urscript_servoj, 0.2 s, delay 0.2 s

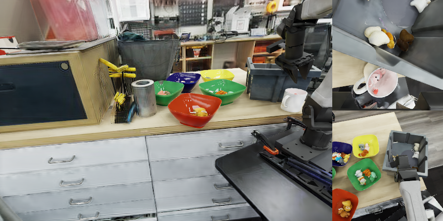R joints -30 82 67 -61 19 -16, 185 -185 153, 4 -39 -92, -30 -88 36, 33. Camera -182 564 386, 82 -33 -48, -41 -91 -6
servoj([-0.5314, 1.4314, 1.1741, -1.0602, 0.3235, -0.2805])
rq_move(140)

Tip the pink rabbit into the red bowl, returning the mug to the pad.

servoj([-0.4207, 1.3595, 1.0329, -1.0704, 0.3559, -1.0999])
rq_move(141)
